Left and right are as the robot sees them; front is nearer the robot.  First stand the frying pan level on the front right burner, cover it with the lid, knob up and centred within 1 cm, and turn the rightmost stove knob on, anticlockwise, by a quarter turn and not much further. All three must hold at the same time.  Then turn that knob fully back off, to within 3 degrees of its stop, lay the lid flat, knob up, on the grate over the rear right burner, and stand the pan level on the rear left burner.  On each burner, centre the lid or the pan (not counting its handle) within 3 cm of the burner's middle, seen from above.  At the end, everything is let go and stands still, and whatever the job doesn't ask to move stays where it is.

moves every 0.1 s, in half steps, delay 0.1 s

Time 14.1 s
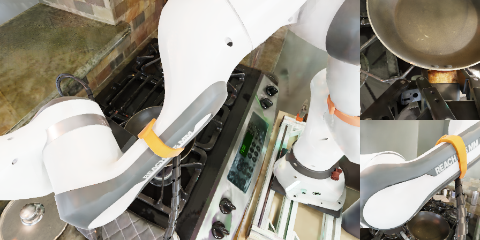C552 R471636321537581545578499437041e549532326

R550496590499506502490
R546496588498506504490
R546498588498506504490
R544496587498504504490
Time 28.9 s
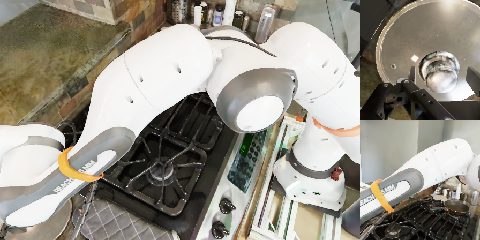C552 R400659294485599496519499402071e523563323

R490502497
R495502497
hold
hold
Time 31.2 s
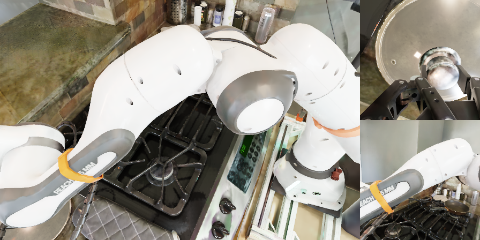C552 R399657295483598497514499401044e523563323

R532370521501530498490
R543376530503534499490
R553386537503536499490
R567404545504540497490
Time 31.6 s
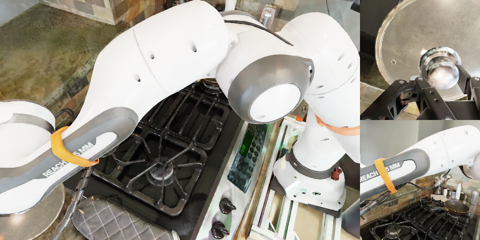C552 R399642298482598499499498400044e527556323

R578414550504542497490
R588428560502544496490
R595438564502546496490
R601450570501546498490
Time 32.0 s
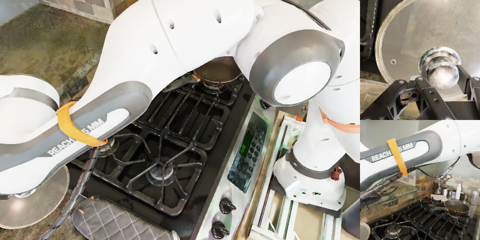C552 R405632305483598503479499402044e534547324

R605460571501544498490
R606468570500542500490
R604474569501542503490
R600476567501542503490
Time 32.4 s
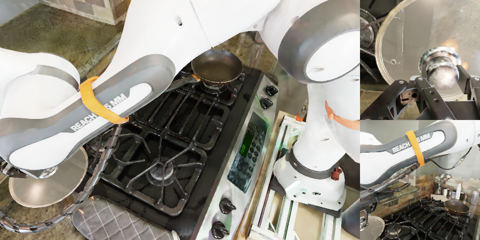C552 R416629316486599507459500409044e542538327

R600476567500542504490
R598476568500540504490
R598476568502540505490
R595476569502540505490
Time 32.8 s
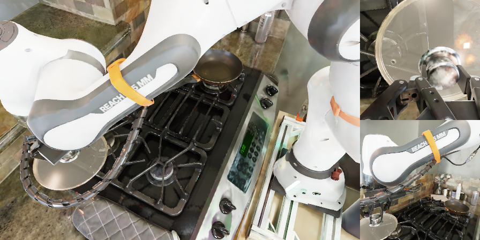C552 R427629326488599509441501419044e550531329

R595476569502540505490
R594476570503540506490
R593476572504540505490
R591476571504538505490
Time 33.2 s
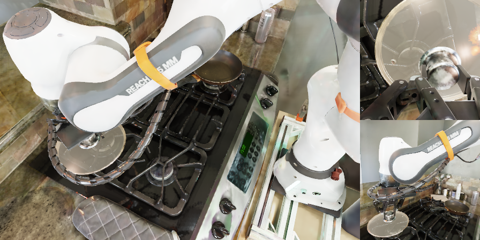C552 R439628336491599511425501433044e559526331

R591476571503538506490
R590476573503538506490
R590478573503540506490
R590478573502540505490
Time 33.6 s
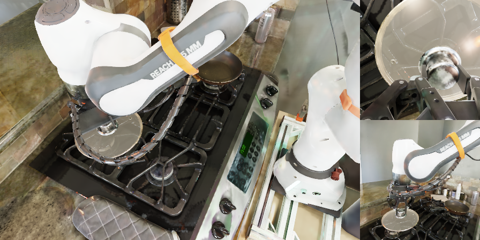C552 R449627346494599514414502449044e567523333

R589478572502540505490
R589478572503538506490
R590480570504538505490
R590480568504538505490
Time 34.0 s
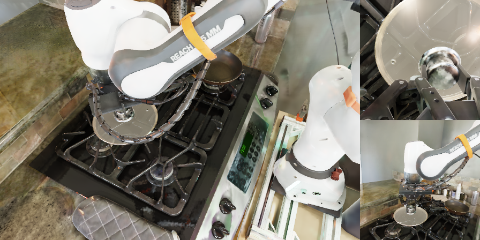C552 R460627357496599515405501468044e574520336

R590480568503540504490
R590480568503540504490
R592480569503540504490
R593480568504540502490
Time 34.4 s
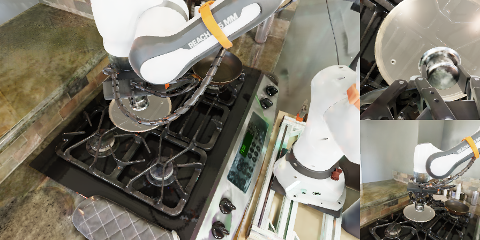C552 R470627368499599516401501488044e581519337

R595480569502540501490
R594480566502540501490
R592480565502538501490
R592480565504538502490
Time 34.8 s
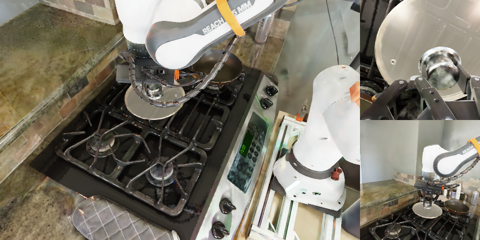C552 R481626379502599516400501508044e587518339

R592480565504538502490
R591482564504540502490
R591482564502540501490
R591482564502540501490
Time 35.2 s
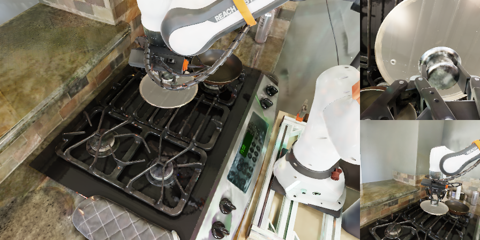C552 R492625389505599515404500528044e593517339

R589482563503540499490
R589484563503540499490
R588484560503538499490
R588486560503538499490
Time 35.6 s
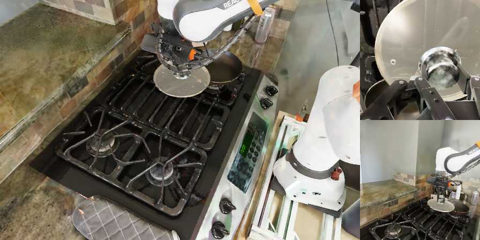C552 R502625400508599514412501547044e597517339

R588486560504538502490
R585488561504538502490
R586488559502538501490
R586492559503536499490
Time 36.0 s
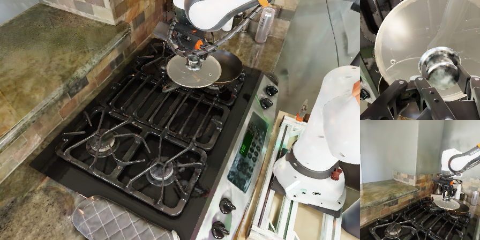C552 R513625410510599512422500563044e599517339

R584496558503534499490
R561494539503524499490
R556496534503520499490
R549498531503518499490
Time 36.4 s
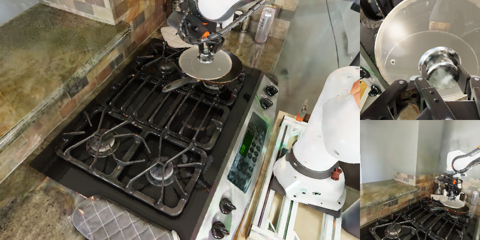C552 R523625419512599511433500574044e601517339

R548500533503518499490
R541500526501514498490
R535502523501512498490
R530502520503510499490
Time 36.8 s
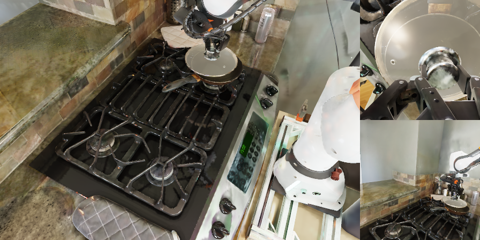C552 R529626424513599509439500579044e601517340

R527502521503508499490
R524502519503508499490
R521500520503506499490
R519500519503506499490
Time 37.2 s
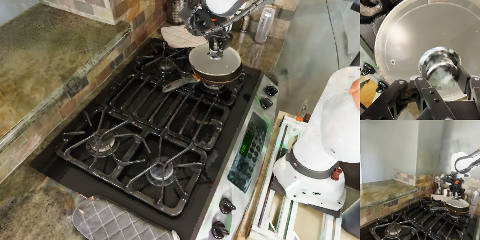C552 R532627426514599508442501582044e601517340

R518500521504506500490
R517498523504506500490
R512498520504506500490
R509496516
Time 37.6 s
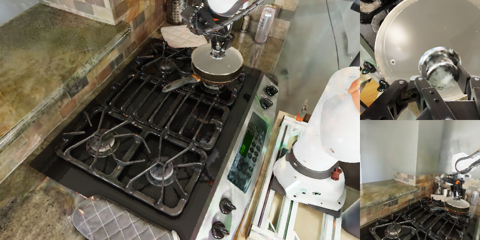C552 R534627427514599508445501583044e601517340

R504494514
R502494513
R502494513
R502494513
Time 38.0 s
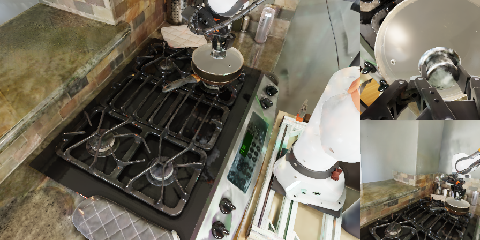C552 R535628428514599508446501584044e601517340

R503494511
R503494506
R501496503
hold
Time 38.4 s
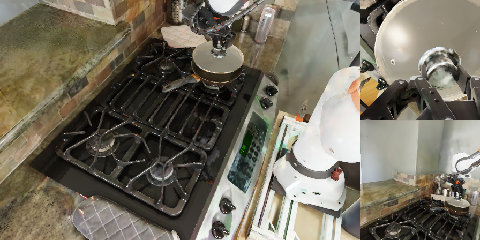C552 R535627429514599509446500584044e601517341

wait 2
R502516496
R504528497
R505538496
R505540496500498500490
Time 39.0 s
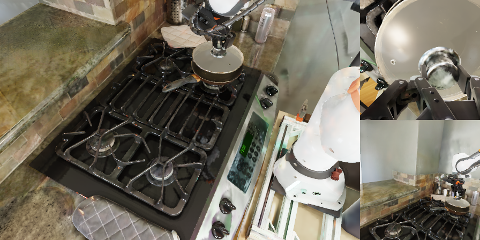C552 R535628430514599510446499584044e600517341

R505538496
R505532496
R505530496
R505528496
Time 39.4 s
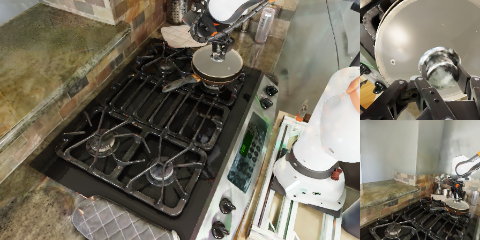C552 R536632430514598510446499584044e599517342

R505528496
R505528496
R505522496
R503516495
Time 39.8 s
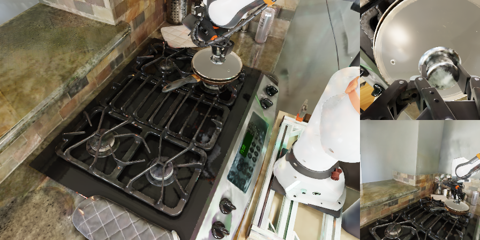C552 R536635430514598510445499584044e597518342

R503512495
R503508495
R503508495
R504508493
R503508495
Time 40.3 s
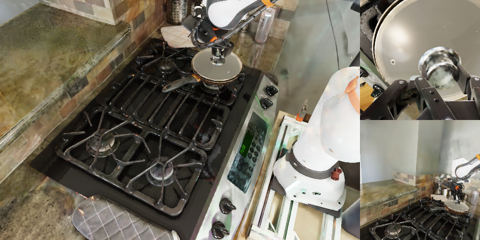C552 R536636430514598510445499584044e597518343

R505506496
R504502497
R504502497
R504502497
R504502497
R504502497
R504502497
R504502497
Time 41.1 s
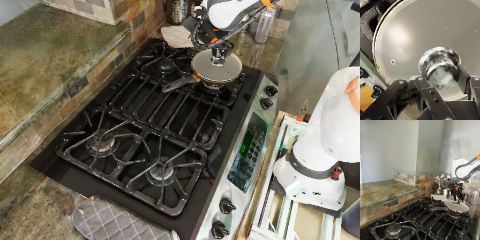C552 R536637430514599510445499584044e597518343

R504502497
R504502497
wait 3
R501502498500500500540
R501502498500500500540
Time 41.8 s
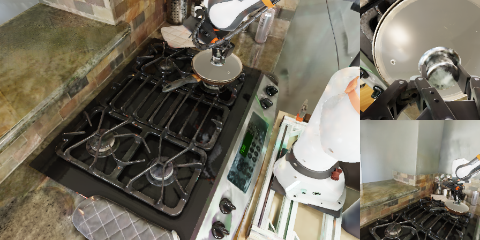C552 R536637430514599510445499584044e597518342

R511480497499504502540
R520454497498508504537
R537438495497516510528
R554430488494522515519
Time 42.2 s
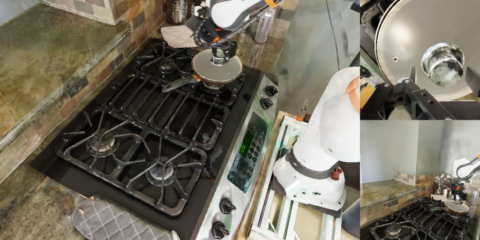C552 R538635430513599509447499585074e600518341

R571444481493530521510
R582464473491534525500
R583482467489536528500
R582494464488536527500
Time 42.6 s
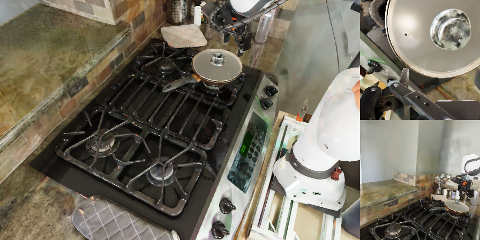C552 R550629430507600507460496592088e611518335

R578496464489536530500
R574498467490536531500
R572498470490538531500
R570500474492538532500
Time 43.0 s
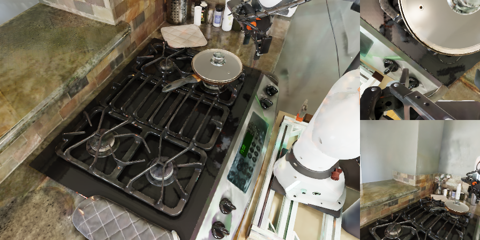C552 R565630426496600502478497598088e621521326

R569506478494538533500
R567512481497540532500
R563522484498540533500
R560528484500540534500
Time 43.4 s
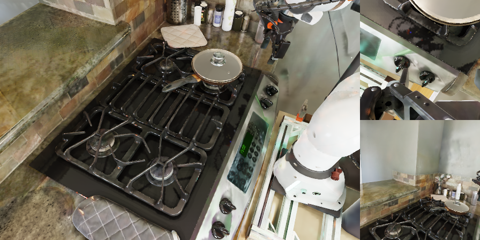C552 R578632423484599501498499600088e628525317

R557538487501538532500
R555544491503536533500
R549552492504534531500
R548558494506534531500
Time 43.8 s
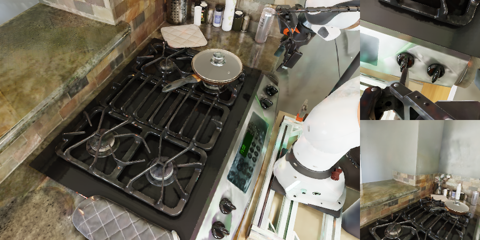C552 R589639420471596506518500598088e632529309

R548562496507534529500
R549566497506534528500
R547570500507532526500
R550576504506530523500
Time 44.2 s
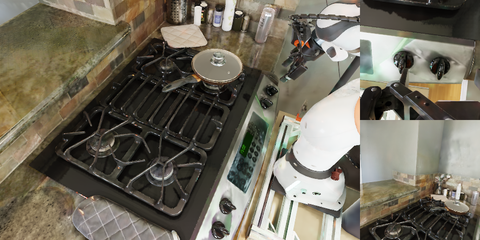C552 R596648418460590515536500593088e633531306

R537558506504520514500
R521558511501514507500
R509554518500510504500
R505556521499506502500
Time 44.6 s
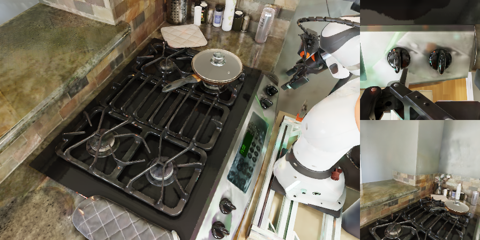C552 R600656417453585523546502589088e636532309

R509550518
R509542516
R511536517
R513530518
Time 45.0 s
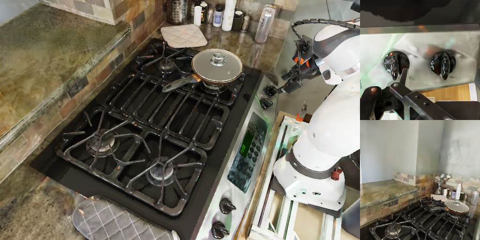C552 R597662418452584523548503588088e640531317

R513528518
R515526519
R515526519
R515526519
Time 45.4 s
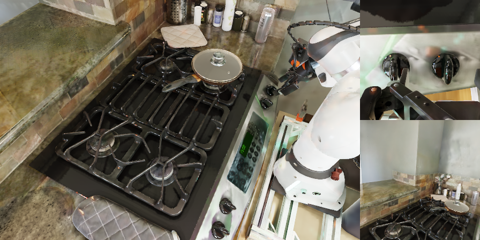C552 R595666419452584523548503588088e641531322

R519520519
R522514518
R526510519
R526508519
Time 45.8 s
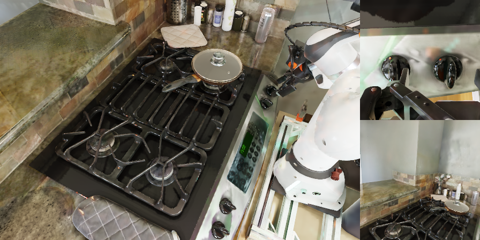C552 R594667419452584523548503588088e642532326

R527508517
R525508518
R522508514
R513506509
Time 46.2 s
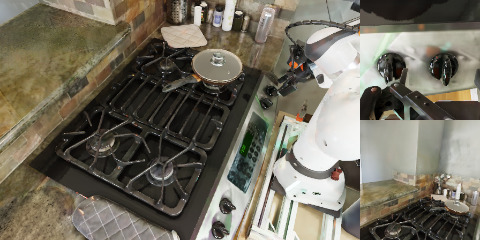C552 R596668420452585523548503588088e642531327

R507504504
hold
hold
hold
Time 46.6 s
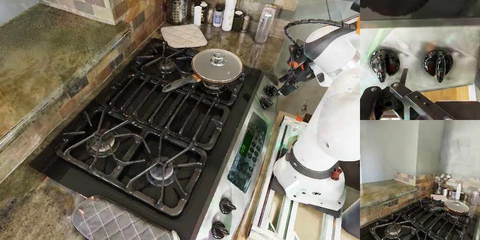C552 R598669421454586523548502588088e641530329

hold
R496498498
R496498498
R496498498
R496498498
R496498498
R496498498
R496498498
R498498499
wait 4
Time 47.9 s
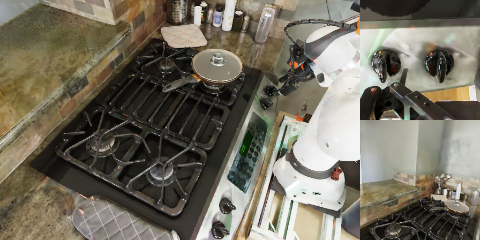C552 R598669421454586523548502588088e641531329

hold
hold
hold
hold
R498500504500502500460
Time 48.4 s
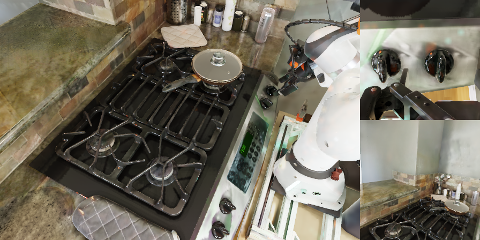C552 R598669421454585523548502588088e641531329

R497500505500502500460
R497500505500502500460
R495500504500500500460
R495500504499500502460
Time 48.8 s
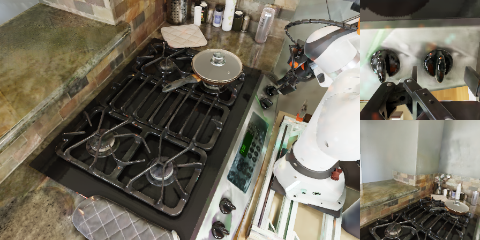C552 R598668421454585524548502588061e641531329

R495500504497500501460
R496500503497500501460
R496500503498500499463
R498500504513476493473
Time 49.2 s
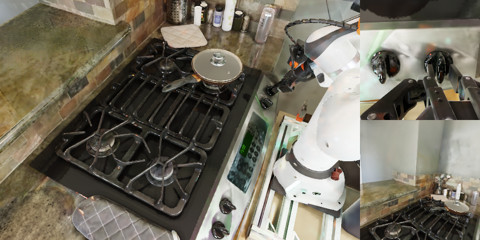C552 R597668421453585524548502587022e642531329

R501500503525452486483
R499502502544416476487
R499502502559390470488
R499502502567374468488
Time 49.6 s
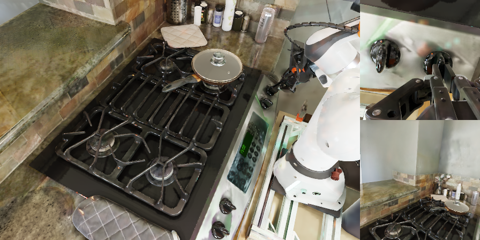C552 R597668422454585524524486596012e643532328

R499502502571368465490
R499502502572364463490
R499500502572364463490
R499500502563378468490
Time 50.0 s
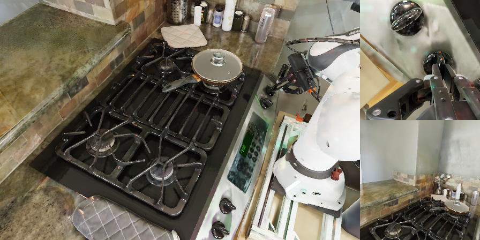C552 R597668421454585524457455578012e648536325

R498500504555392473490
R498500504537428481490e534536482
R498500504522458489490
R498500504509478496490
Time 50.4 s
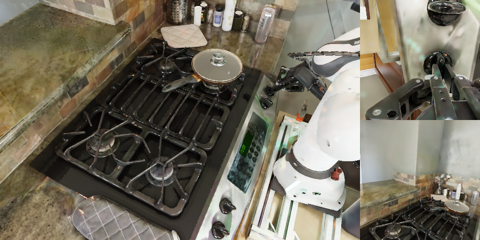C552 R597669421454585524422448536012e652540322

R498500504504488497490
R498500504502490496490
R498500504501492498490
R498500504501492498490
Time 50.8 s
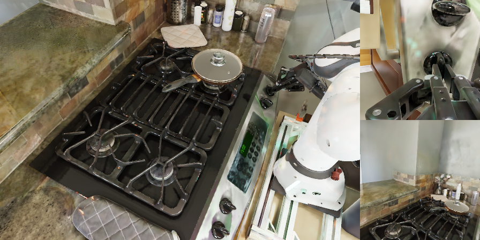C552 R597669421453585524421448531012e653541321

R498500504501494498490
R498500504488518505490
R498500504474544511490
R498500504455580521490
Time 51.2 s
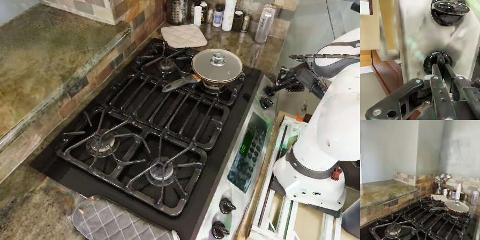C552 R597669421453585524423447535012e653541321

R498500504440606527490
R498500504430622529490
R500500504426628529490
R500500504426624524490
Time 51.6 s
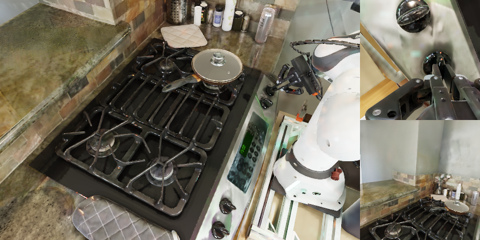C552 R597668421450583524464455581012e651539323

R501500503429620523490
R501502503441600518490
R499502502450584514490
R499502502463562510490
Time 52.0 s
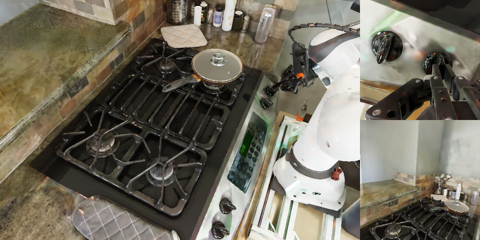C552 R597668422450583524522486596012e646534327

R499502502470548505490
R499502502478534502490e468476522
R500502500482526500490
R500502500485522499490
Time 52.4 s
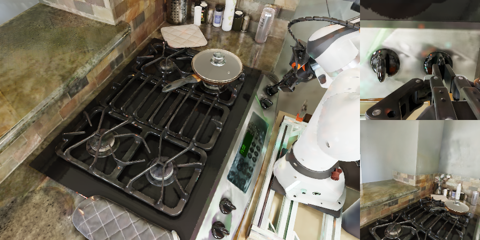C552 R597668422451584524545501589012e643532328

R500502500486520497490
R500500500500500500490
R500500500500500500490
R501498498
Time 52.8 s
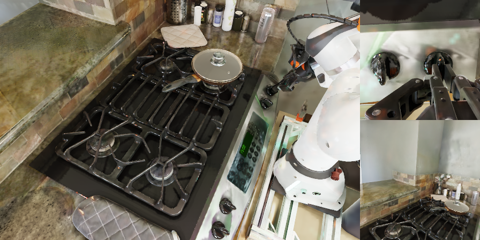C552 R597668422451584524549504587013e642531329

hold
R501498498500500500540
R501498498500500500540
R511476492500500500540
